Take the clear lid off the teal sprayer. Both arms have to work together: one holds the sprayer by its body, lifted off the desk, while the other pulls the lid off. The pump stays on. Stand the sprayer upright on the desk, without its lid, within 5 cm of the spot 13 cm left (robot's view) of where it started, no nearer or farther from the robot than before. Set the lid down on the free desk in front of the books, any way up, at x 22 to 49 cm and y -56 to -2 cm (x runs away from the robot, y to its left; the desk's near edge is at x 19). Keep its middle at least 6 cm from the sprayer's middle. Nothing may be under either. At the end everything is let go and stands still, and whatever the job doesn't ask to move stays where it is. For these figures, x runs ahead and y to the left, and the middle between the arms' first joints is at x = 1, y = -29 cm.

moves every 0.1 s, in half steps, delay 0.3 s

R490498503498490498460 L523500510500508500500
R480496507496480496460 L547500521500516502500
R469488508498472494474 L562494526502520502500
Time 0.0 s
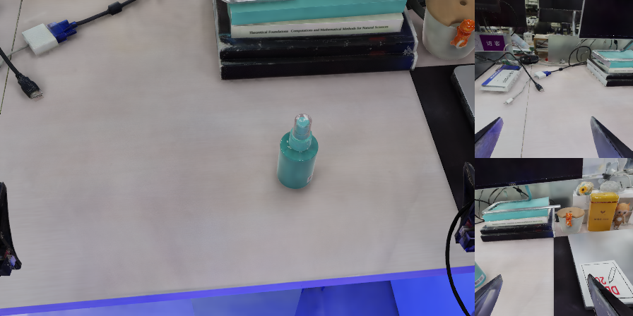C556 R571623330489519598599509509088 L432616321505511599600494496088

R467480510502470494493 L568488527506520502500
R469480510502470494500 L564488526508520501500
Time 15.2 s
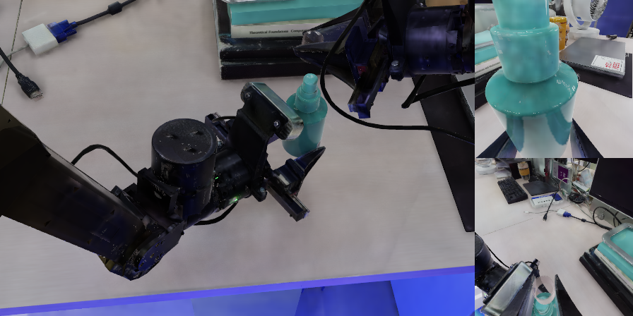C556 R516599349418542538542500591020 L522635349578519560561500421046

R502506498
hold
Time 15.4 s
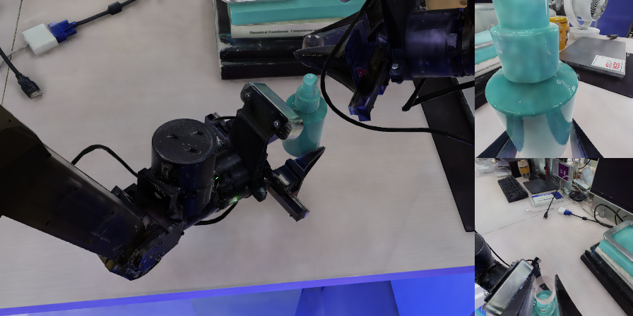C556 R517600349418543538542501591020 L522635349578519560561500421046

hold
hold
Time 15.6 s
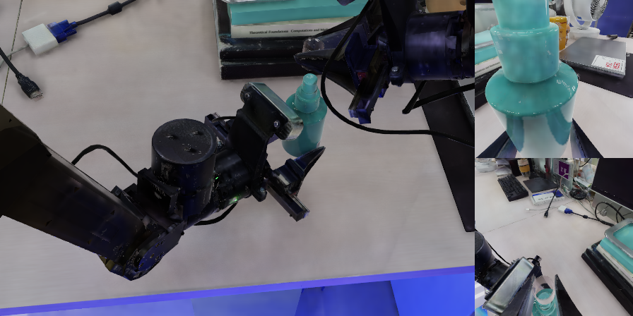C556 R517601348418544537542502591020 L522635349578519560561500421046

hold
R523504484 L482504499498500502490
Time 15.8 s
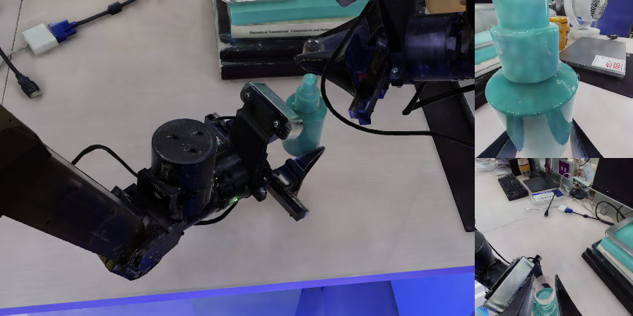C556 R517601348418544537542502591020 L522635349578519560561500421046

R546506467 L464506498496500504490
R555520462 L452506495496502506490
R551534461 L452502493498502506490
R549542461 L455508491496504506490
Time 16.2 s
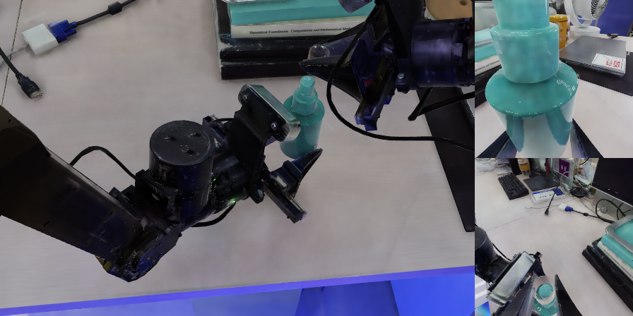C556 R521602345419544538543503590020 L519636348577522560561499421046

R530522476 L475506490498504504490
R513534487 L475504490498504504490
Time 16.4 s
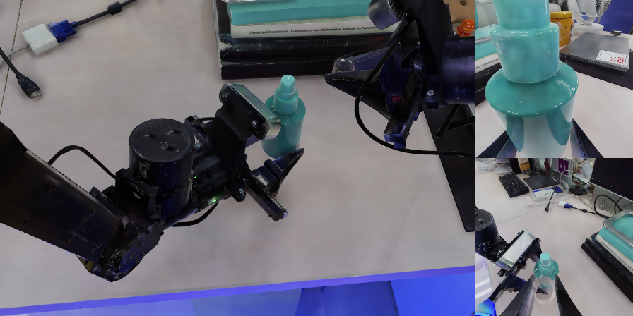C556 R525604343419544538543503590020 L515636349576523560562499422046

R509558491 L465504490496504506490
R511572493 L456508493496504506490
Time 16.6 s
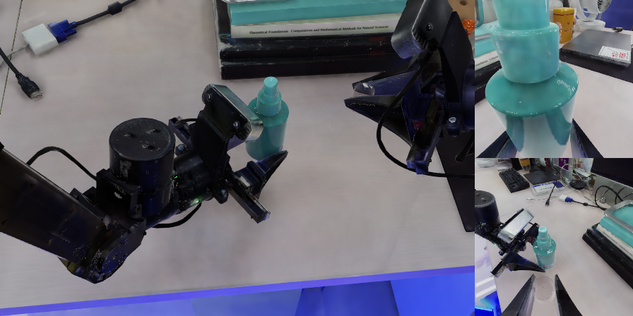C556 R530608339419544538544503590020 L510637349576525560562499422046

R506544498 L470508494498502504490
R502542500 L473510490496504506490
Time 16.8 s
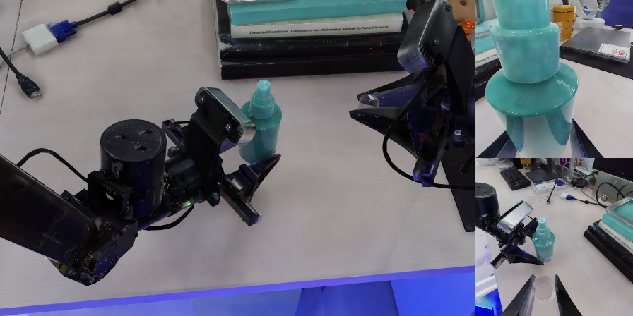C556 R531614337418545537543504590020 L507637348576526559562499421046

R500556500 L467510490496504506490
R502572500 L457514491496504506490
